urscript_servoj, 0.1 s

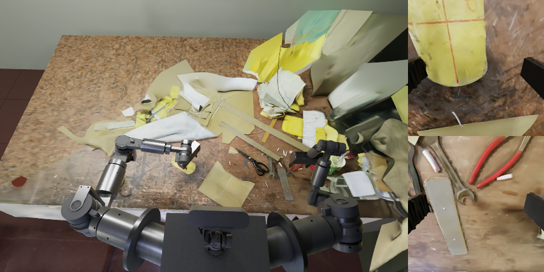R joints 121 -60 -70 -102 11 140 -7, 422 -532 93, 2 2 -100, 0 -100 -2, 96. L joints 14 75 13 -88 -74 80 -148, 446 137 46, 6 -2 -100, 81 -59 6, 96. Camera -116 38 1419, 48 1 -88, 3 -100 0
servoj([2.1190, -1.0446, -1.2205, -1.7845, 0.1900, 2.4354, -0.1287]) # right
rq_move(0) # right
servoj([0.2395, 1.3010, 0.2184, -1.5392, -1.2879, 1.3983, -2.5779]) # left
rq_move(1) # left

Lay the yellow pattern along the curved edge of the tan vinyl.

servoj([0.1552, 1.1928, 0.3083, -1.6205, -1.4034, 1.3436, -2.6161]) # left
rq_move(0) # left
